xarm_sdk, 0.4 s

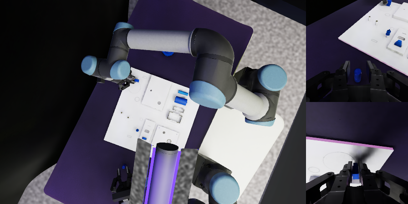R 554 -19 34, -52 -16 -84, 29 -96 0, 11. L 405 386 86, 49 -61 -62, -77 -63 0, 30. Camera 373 134 1343, 3 -7 -100, -91 -42 0
right.set_servo_cartesian([554.2, -19.5, 34.0, 179.9, 32.7, 16.7])
right.set_gripper_position(109)
left.set_servo_cartesian([404.6, 385.9, 85.5, 179.6, -51.6, -50.5])
left.set_gripper_position(297)

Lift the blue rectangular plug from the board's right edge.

right.set_servo_cartesian([554.7, -19.4, 51.2, 179.9, 32.7, 16.7])
right.set_gripper_position(0)
left.set_servo_cartesian([404.6, 385.9, 85.7, 179.5, -51.6, -50.4])
left.set_gripper_position(296)
